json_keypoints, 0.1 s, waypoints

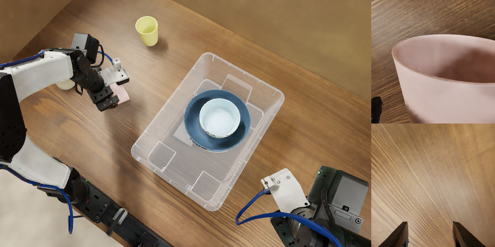R 257 -240 203, 22 -13 -97, 84 -48 25, 40. L 291 381 39, 15 1 -99, -41 -91 -7, 94. Camera 155 -39 755, 25 19 -95, 55 -83 -2
{"right": {"points": [230.5, -224.5, 318.7, 231.6, -225.7, 195.1, 281.7, -254.7, 210.3]}, "left": {"points": [273.5, 380.0, 157.3, 267.4, 329.7, 34.4, 314.6, 433.3, 42.7]}}

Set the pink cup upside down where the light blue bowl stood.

{"right": {"points": [230.4, -223.4, 319.0, 232.2, -225.4, 195.3, 282.3, -254.4, 211.1]}, "left": {"points": [221.8, 395.7, 127.9, 264.2, 309.3, 36.2, 317.7, 410.4, 37.0]}}
